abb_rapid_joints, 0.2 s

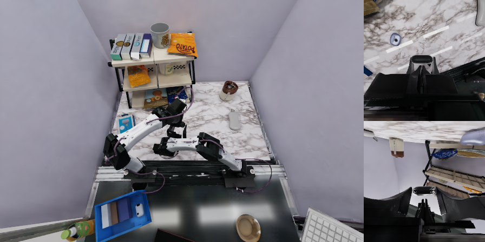R joints 77 136 104 -78 72 -76, 261 55 143, 90 -33 -30, 30 94 -14, 69. L joints -46 85 76 -48 -8 -27, 257 60 189, 48 -27 -83, -31 -94 13, 0. Camera -166 47 964, 49 0 -87, -1 -100 0
T_ROB_R: MoveAbsJ [76.6,136.5,104.0,-78.2,72.3,-76.3], vmax, fine, tool0;
T_ROB_R: g_MoveTo 68.7;
T_ROB_L: MoveAbsJ [-45.6,85.2,76.2,-48.1,-7.9,-27.0], vmax, fine, tool0;
T_ROB_L: g_MoveTo 0.0;

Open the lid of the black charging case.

T_ROB_R: MoveAbsJ [76.3,137.2,105.0,-79.7,71.4,-75.2], vmax, fine, tool0;
T_ROB_R: g_MoveTo 27.5;
T_ROB_L: MoveAbsJ [-45.6,85.2,76.3,-48.8,-7.9,-27.3], vmax, fine, tool0;
